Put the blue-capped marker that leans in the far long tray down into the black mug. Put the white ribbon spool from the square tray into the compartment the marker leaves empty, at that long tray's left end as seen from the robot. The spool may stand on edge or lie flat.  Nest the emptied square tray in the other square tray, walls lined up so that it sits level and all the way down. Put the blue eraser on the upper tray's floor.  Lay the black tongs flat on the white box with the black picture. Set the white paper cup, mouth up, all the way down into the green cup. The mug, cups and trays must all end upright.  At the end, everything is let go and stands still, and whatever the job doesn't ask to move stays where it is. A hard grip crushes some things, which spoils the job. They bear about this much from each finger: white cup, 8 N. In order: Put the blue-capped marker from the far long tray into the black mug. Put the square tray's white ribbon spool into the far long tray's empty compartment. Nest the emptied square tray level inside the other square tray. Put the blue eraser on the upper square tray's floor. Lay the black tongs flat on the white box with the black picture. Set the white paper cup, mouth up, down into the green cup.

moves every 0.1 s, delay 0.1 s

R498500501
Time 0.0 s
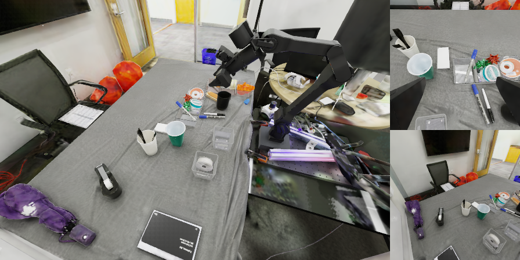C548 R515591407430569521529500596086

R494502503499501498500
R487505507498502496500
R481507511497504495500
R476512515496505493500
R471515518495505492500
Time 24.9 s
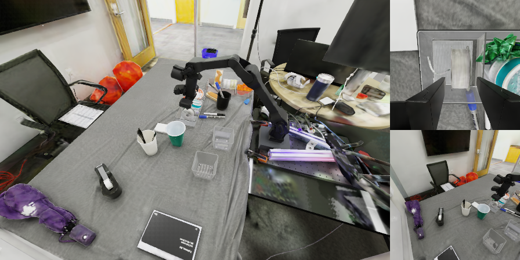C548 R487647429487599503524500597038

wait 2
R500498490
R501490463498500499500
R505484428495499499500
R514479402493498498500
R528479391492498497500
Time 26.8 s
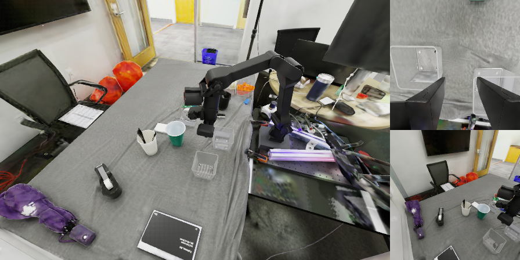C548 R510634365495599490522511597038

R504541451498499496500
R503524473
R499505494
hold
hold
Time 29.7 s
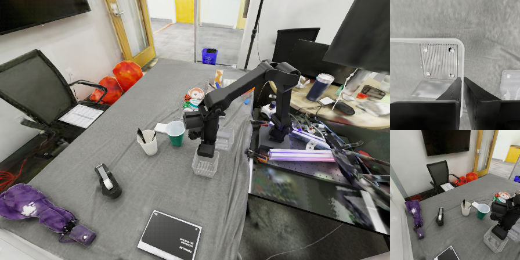C548 R511646352497599488522512597001

R501485500
R500485500
R500484500
R500484500
R500484500
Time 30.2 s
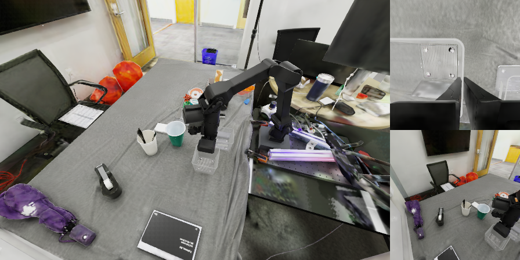C548 R511639352497599488522512597001

R500484500
R501484500
R501484500
R500489500
R499495499
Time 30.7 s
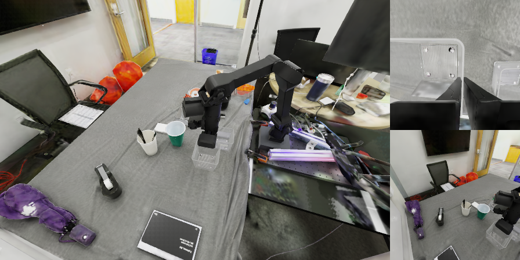C548 R512632352498599488522512597001

hold
hold
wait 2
R502500507
R507498525500499500499
R516497548501498499499
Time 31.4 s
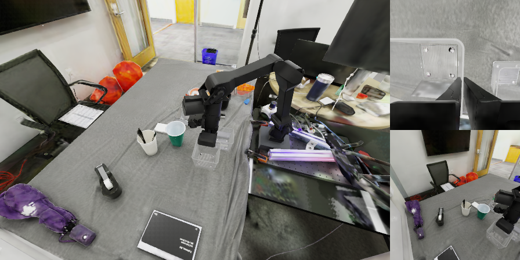C548 R512631354497599488522512597001

R526496563
R535497566501497500499
R541498562500497500499
R542501552500497500499
R537502537
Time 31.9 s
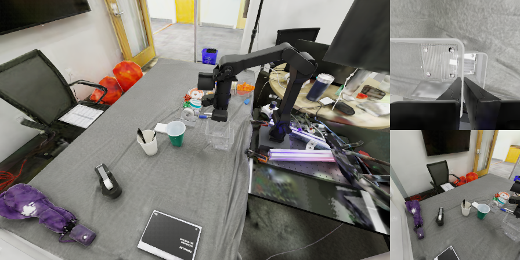C548 R527629384498599488518512598000

R524501520
R510500507
R502500501
hold
hold
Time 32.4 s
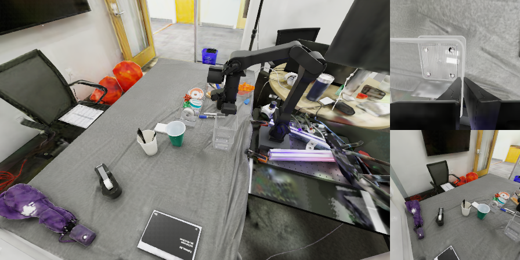C548 R535629391498599488517512598000

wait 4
R500506500
R500512500
R500515500
R500515500
R499514500
R499515500
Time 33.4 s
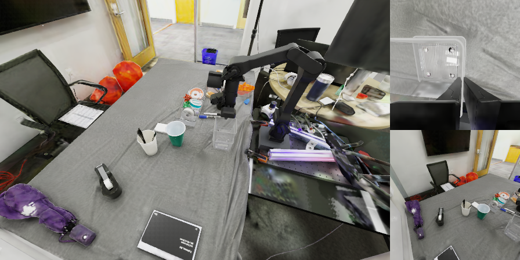C548 R535635391498599488517512598000

R500515501
R500515501
R500515500
R499515500
R499515499
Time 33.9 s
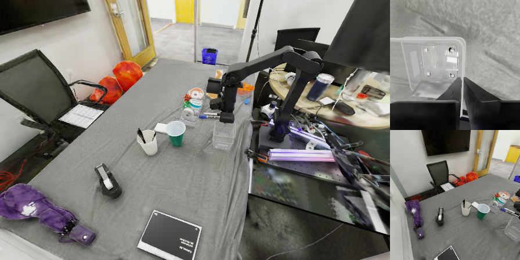C548 R535643391498599488517512598000

R500514500
R500512500
R500508500
R500505500
R500504500
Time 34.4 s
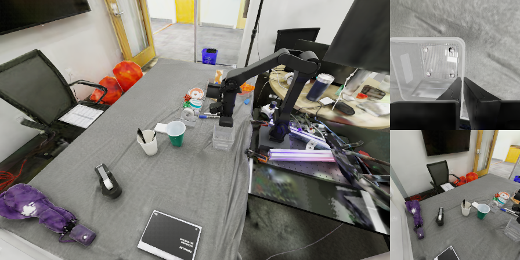C548 R535648391498599488517512598000

R500503500500500501517
R500501500500501500517
R500500500500500500514
hold
hold
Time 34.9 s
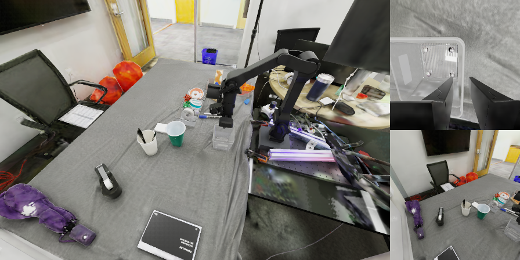C548 R535649391498599488517513598018

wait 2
R500494500
R501489500
R500484500
R500490500
R499490499500500500530
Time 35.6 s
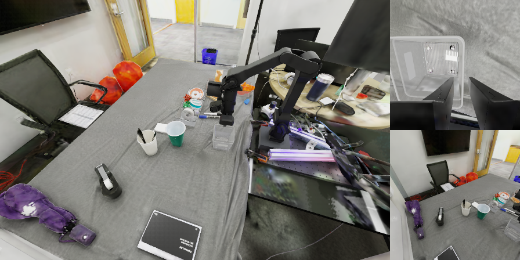C548 R535646391498599488517513598017

R500488500500500500530
R500485500500500500517
R500490500
R500496500
hold
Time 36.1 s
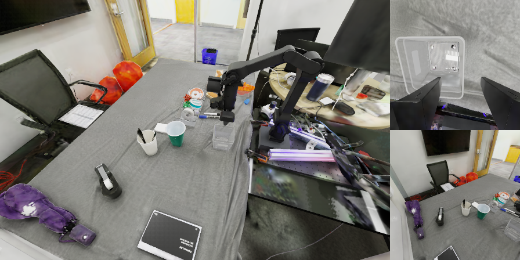C548 R535640391498599488517513598048

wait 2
R501499505501504500500
R505499521501515500500
R513498540502528499500
R522497555503540498500
R531497562504548498500
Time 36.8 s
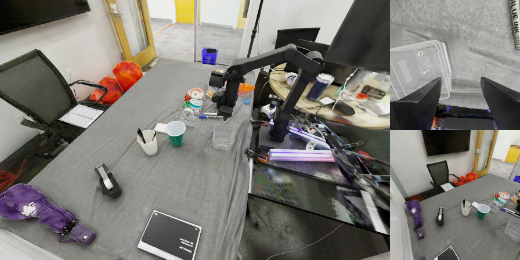C548 R538639402496599490542511590047

R540497562504551498500
R546496557504550498500
R546496546503545498500
R539497533503536499500
R525499519502522499500
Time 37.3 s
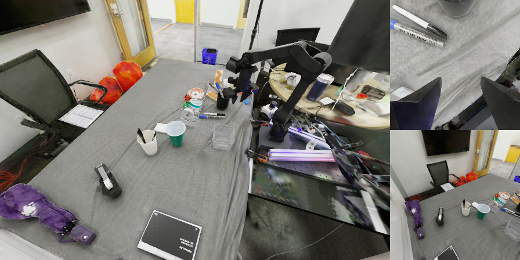C548 R557638429496600502595503531047

R510499507501509500500
R502499502
hold
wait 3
R502503510500505499500
R510510535501519499500
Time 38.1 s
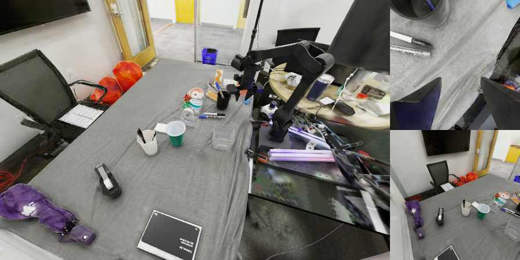C548 R562638432497600503599502517047

R523520563503534499500
R540530581504545499500
R554535581504547499500
R557534566504542499500
R542524540503528499500
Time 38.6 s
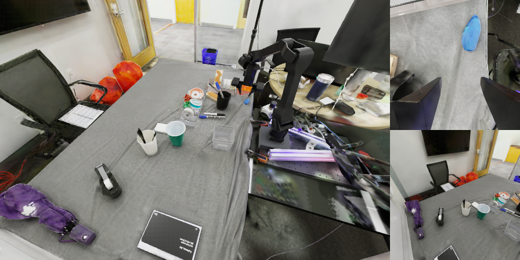C548 R575649461503600508593500462047

R519510516501511499500
R503502504
hold
hold
hold
